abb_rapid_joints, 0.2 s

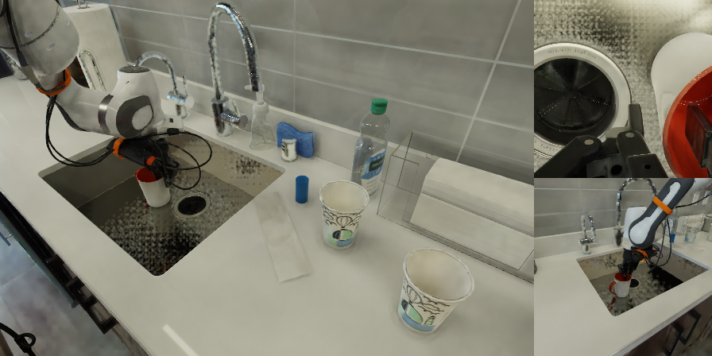R joints 21 44 4 -106 2 152 12, 570 283 -86, -1 7 -100, -20 98 7, 33. Camera 219 -460 498, 58 53 -62, 64 -76 -5
MoveAbsJ [21.1,44.0,4.3,-106.0,1.6,151.8,11.6], vmax, fine, tool0;
g_MoveTo 33.0;

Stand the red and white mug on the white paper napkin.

MoveAbsJ [21.3,43.7,4.2,-106.0,1.6,151.1,11.7], vmax, fine, tool0;
g_MoveTo 0.0;
